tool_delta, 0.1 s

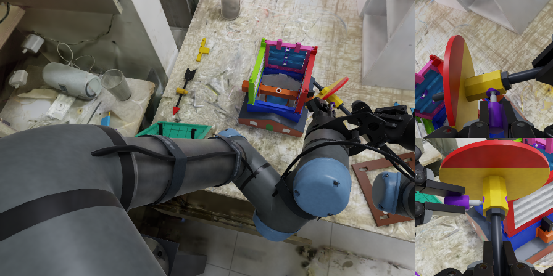R 273 609 299, -64 51 57, 72 14 68, 10. L 208 586 308, 32 60 73, 51 54 -67, 13. Camera 885, -12 91 40, 99 13 0

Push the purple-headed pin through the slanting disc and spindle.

R500500500500500500490 L501500503500500500487
